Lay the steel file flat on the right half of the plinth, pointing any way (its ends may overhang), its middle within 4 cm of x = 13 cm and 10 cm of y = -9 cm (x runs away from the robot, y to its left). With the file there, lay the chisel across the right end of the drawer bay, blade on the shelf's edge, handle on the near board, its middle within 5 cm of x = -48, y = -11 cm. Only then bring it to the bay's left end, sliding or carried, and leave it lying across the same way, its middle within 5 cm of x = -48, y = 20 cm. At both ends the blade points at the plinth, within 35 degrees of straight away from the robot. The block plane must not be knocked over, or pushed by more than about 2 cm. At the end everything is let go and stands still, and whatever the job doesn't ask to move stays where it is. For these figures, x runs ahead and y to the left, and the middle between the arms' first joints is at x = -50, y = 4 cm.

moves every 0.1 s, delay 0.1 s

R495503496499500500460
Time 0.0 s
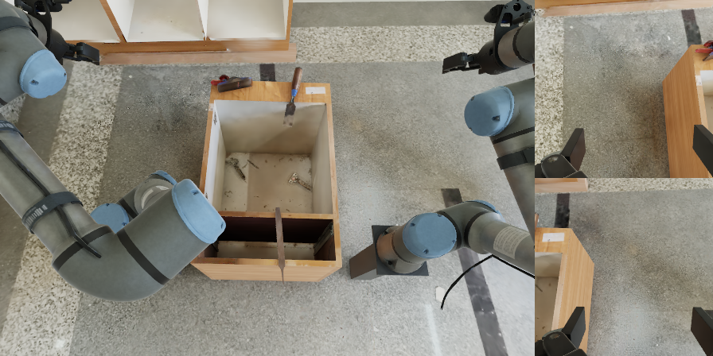C567 R625659396498587549600502500087 L381662402502588547600498498088

R491506493499500500460
R478514483497500500460
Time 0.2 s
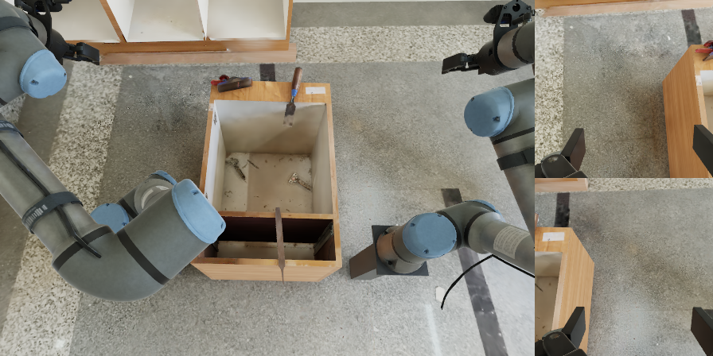C567 R624660395498588548600502500073 L381662402502588547600498498088

R469520477496499500474
R457528468494499500489
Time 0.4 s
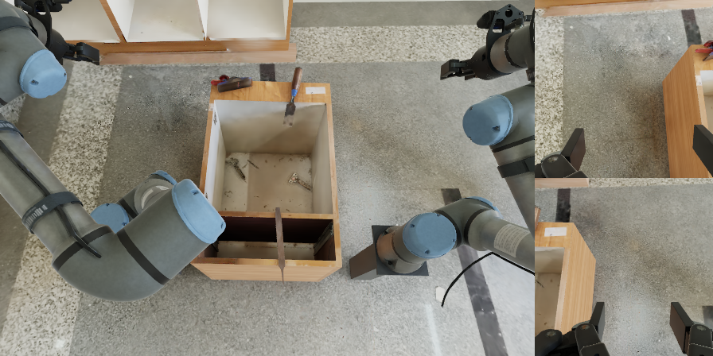C567 R618663391498589546600502500047 L381662402502588547600498498088

R454531464494499500500
R450533461494499499500
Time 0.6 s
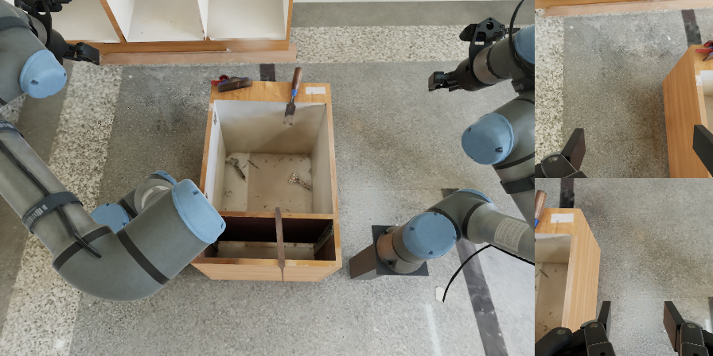C567 R610669385498591542600502501047 L381662402502588547600498498088

R451532462494499499500
R450532462493499500500
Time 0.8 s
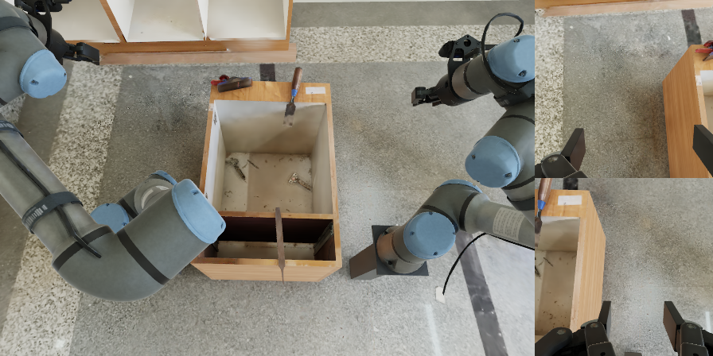C567 R601675378498592538600501502047 L381662402502588547600498498088

R451532462493500500500
R450533461493499500500
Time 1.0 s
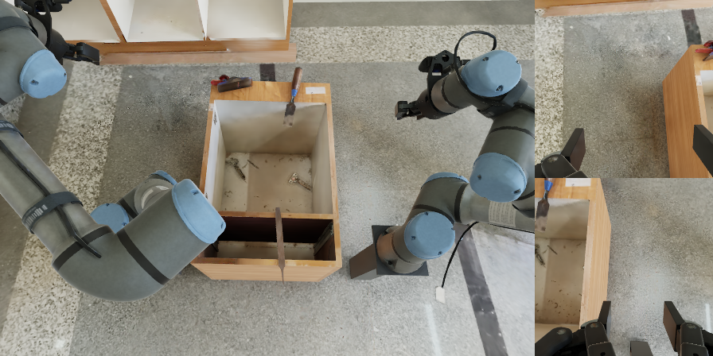C567 R591681371498594534600502502047 L381662402502588547600498498088

R450533462494499499500
R450533462493499500500
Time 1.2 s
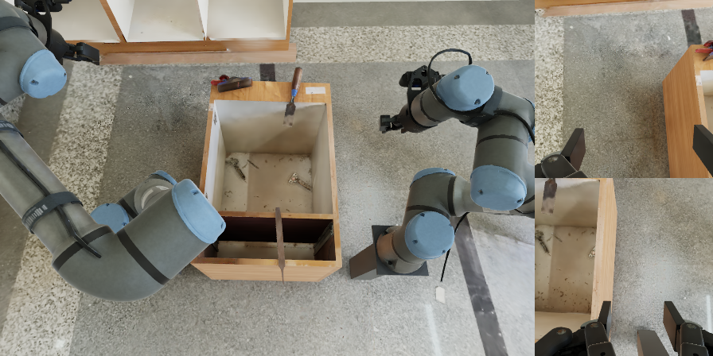C567 R582687364498595530600501503047 L381662402502588547600498498088

R450533462493499499500
R450533461493499500500
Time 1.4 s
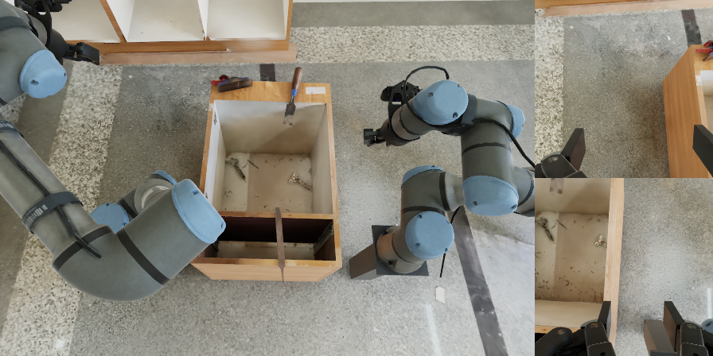C567 R575692359498596527600501503047 L381662402502588547600498498088

R449533461494499499500
R450533461494500500500
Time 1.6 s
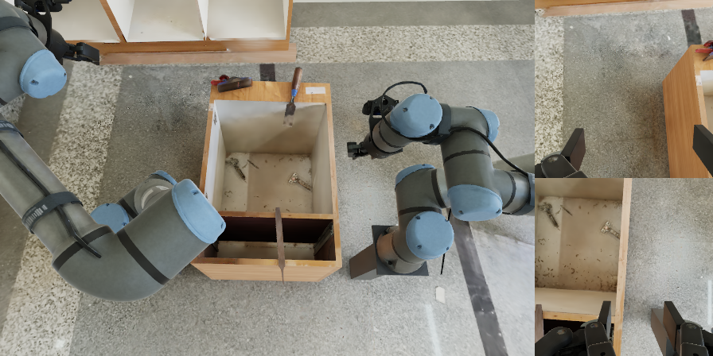C567 R564699350498598522600501503047 L381662402502588547600498498088

R450533461493499499500
R450533461493499499500
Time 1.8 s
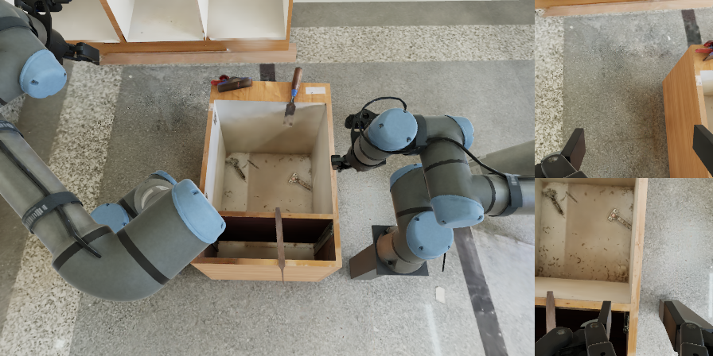C567 R555705343498598518600501504047 L381662402502588547600498498088

R450533462493499499500
R450534462493499499500
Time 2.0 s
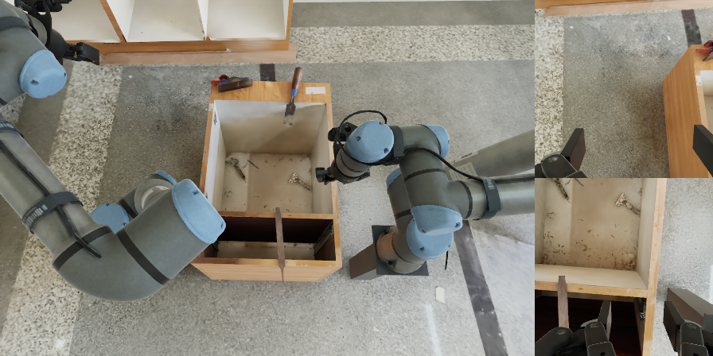C567 R545711336499599513600501504047 L381662402502588547600498498088

R451534462493499499500
R451535461493499499500
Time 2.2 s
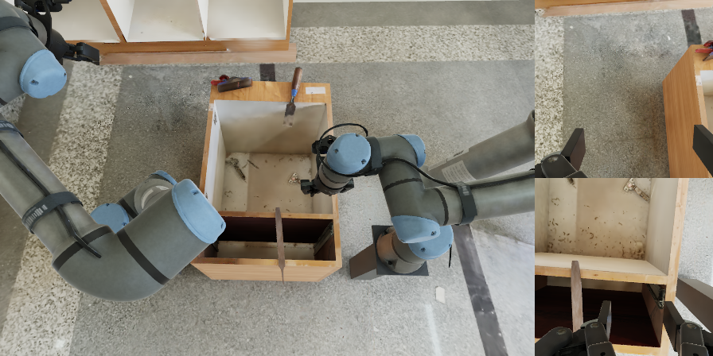C567 R536717329499600509600500505047 L381662402502588547600498498088

R452536462494499499500
R454538464494499499500
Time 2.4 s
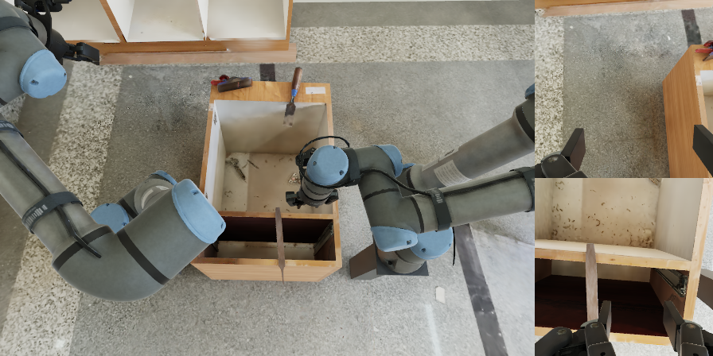C567 R527724322499600505600500506047 L381662402502588547600498498088

R456540466495499499500
R465538474497500500500
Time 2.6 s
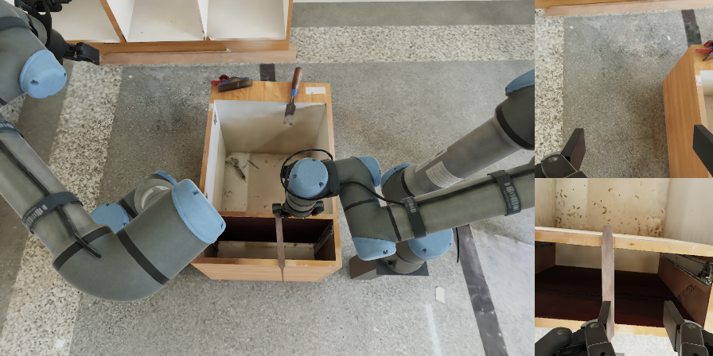C567 R519731316500600501600500506047 L381662402502588547600498498088

R475536481
R488527491
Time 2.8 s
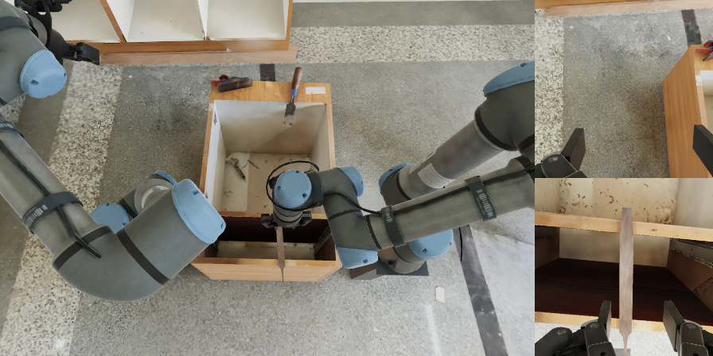C567 R514738312500600500600500506047 L381662402502588547600498498088

R496520496
R500509500
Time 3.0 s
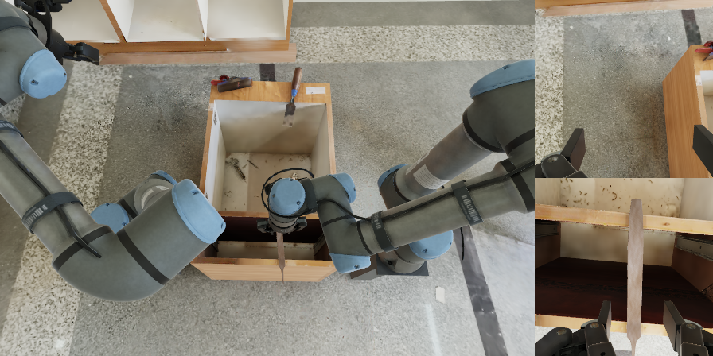C567 R513742311500600500600500506047 L381662402502588547600498498088

R500504500
hold
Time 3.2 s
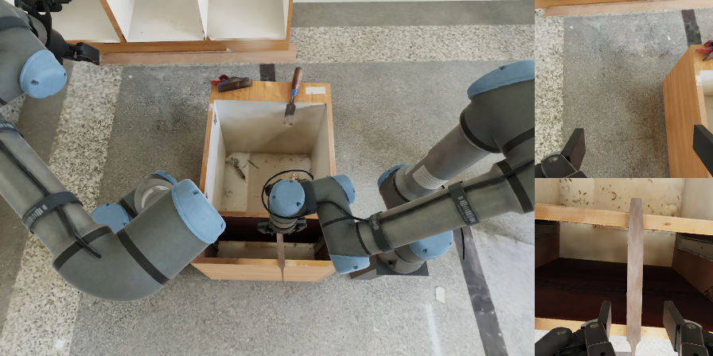C567 R513743312500600500600500506047 L381662402502588547600498498088

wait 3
R500505499
R500510499
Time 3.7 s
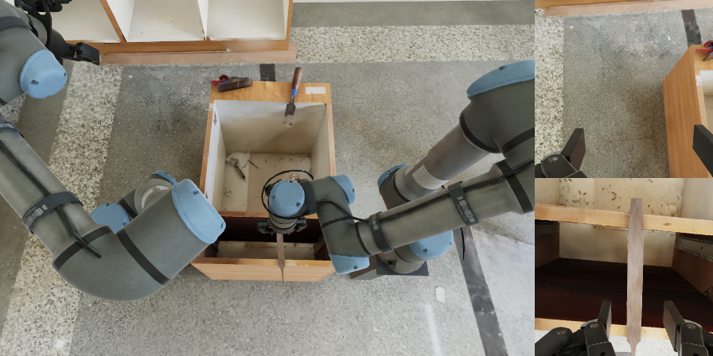C567 R512743311500600500600500506047 L381662402502588547600498498088

R501523499499501500500
R502532500
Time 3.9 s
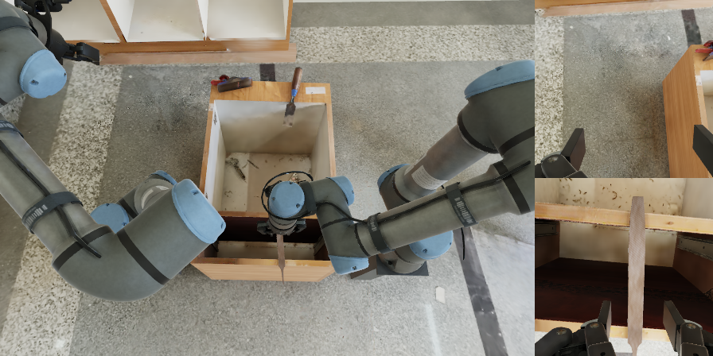C567 R512746311500600500600500506047 L381662402502588547600498498088

R503539500
R503539500500501499500
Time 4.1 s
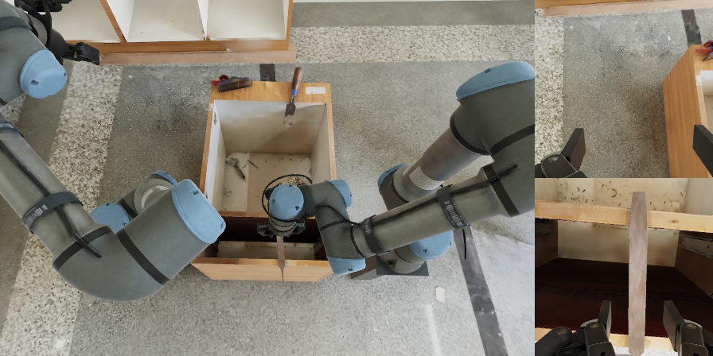C567 R513753311500600500600500505047 L381662402502588547600498498088

R502534500
R501529500
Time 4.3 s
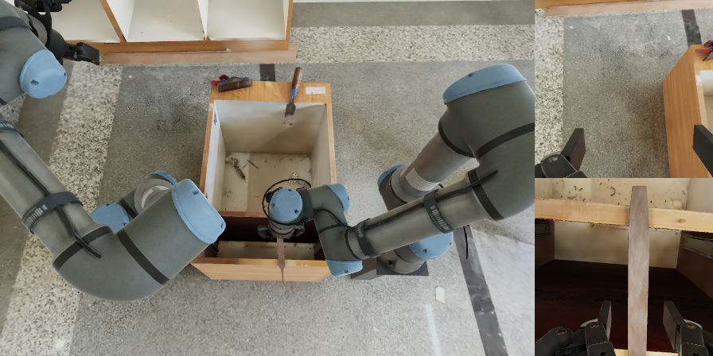C567 R513760311500600500600500504047 L381662402502588547600498498088

R501519500
R501514500
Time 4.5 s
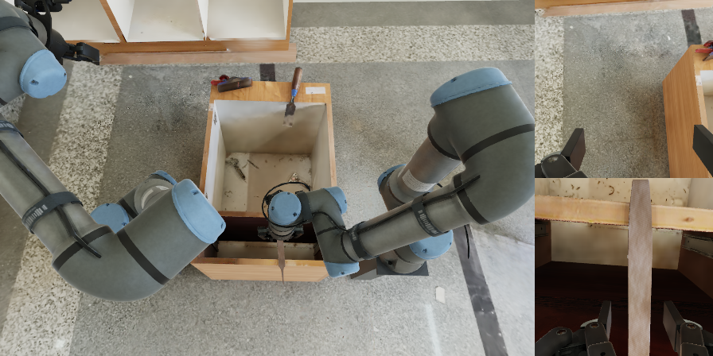C567 R513764311500600500600500504047 L381662402502588547600498498088

R502506500500500500460
R501503500500500500460
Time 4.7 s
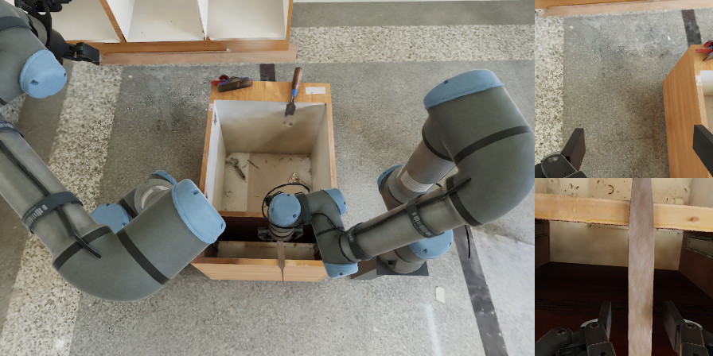C567 R513765311500600500600500504047 L381662402502588547600498498088

R501500500500500500460
R500499500500500500469
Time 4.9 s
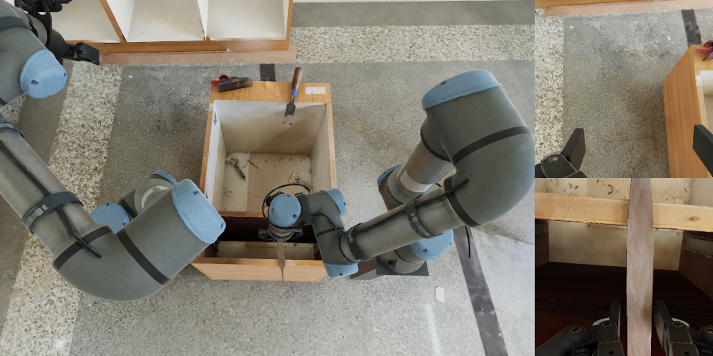C567 R513765311500600500600500504026 L381662402502588547600498498088

R500499500500500500480
R500499500500500500480
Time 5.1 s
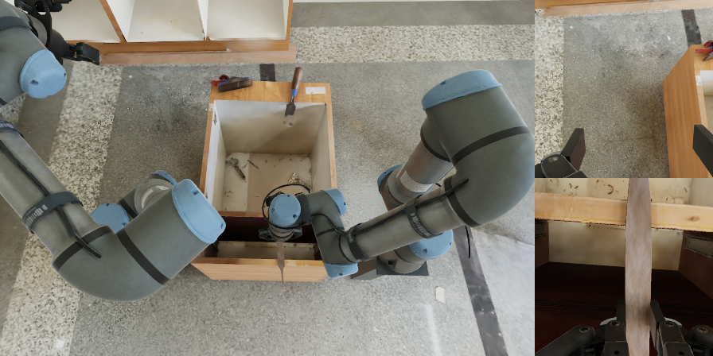C567 R513765311500600500600500504021 L381662402502588547600498498088

R500499500500500500480
hold
R500493500
R500487500
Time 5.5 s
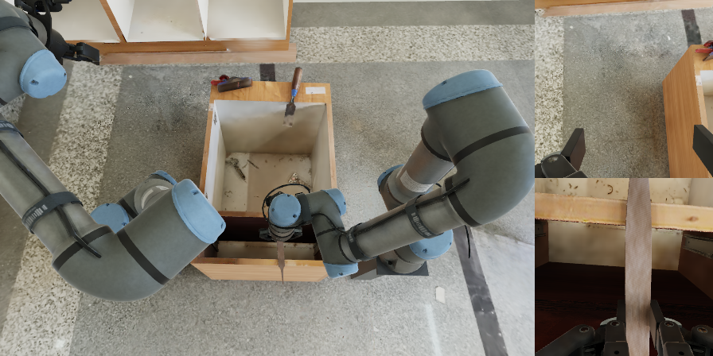C567 R513765311501600500600499504021 L381662402502588547600498498088

R501470505
R502458510
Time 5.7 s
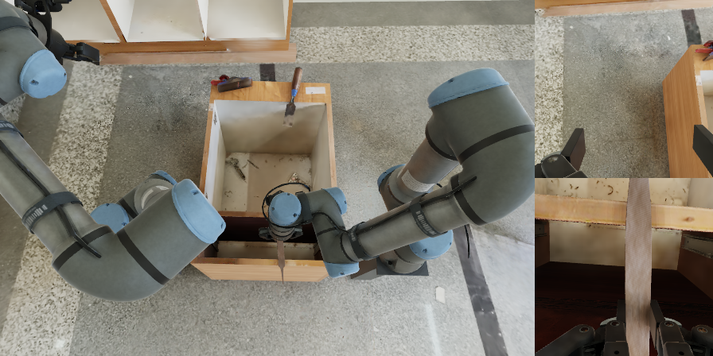C567 R513761311501600500600499504021 L381662402502588547600498498088

R507457531
R511465548
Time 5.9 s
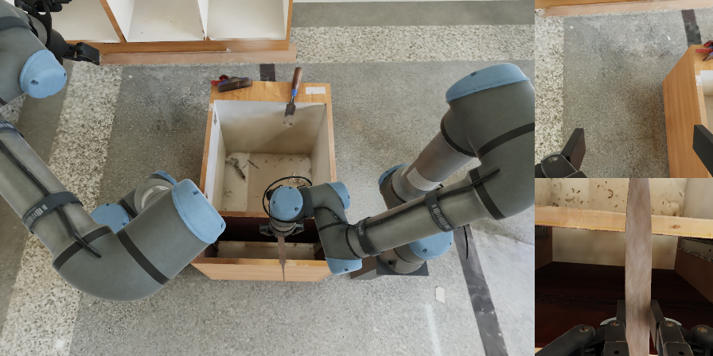C567 R514752315500600500600500505021 L381662402502588547600498498088

R516481564
R515490567
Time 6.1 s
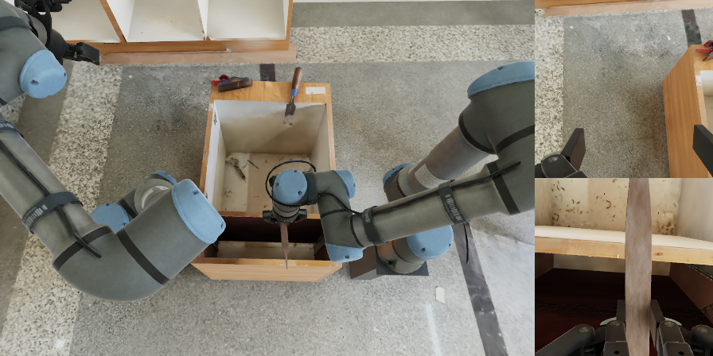C567 R517747326500600500600500504021 L381662402502588547600498498088

R517500569
R516500569
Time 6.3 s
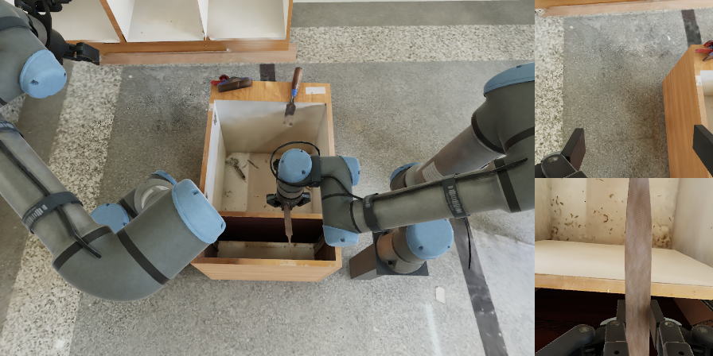C567 R520747339500600500600500504021 L381662402502588547600498498088

R517501569
R516500569
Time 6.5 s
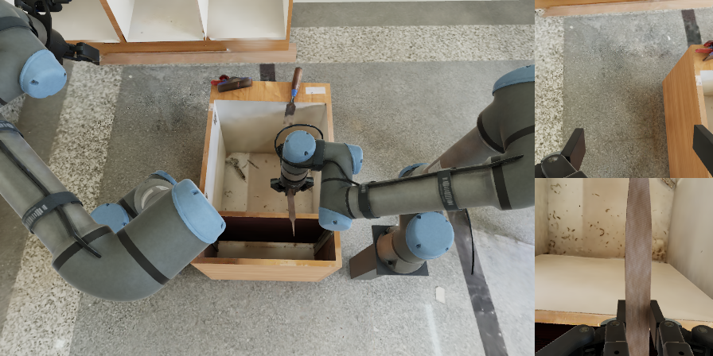C567 R523747352500600500600500504021 L381662402502588547600498498088

R517501569
R516501569
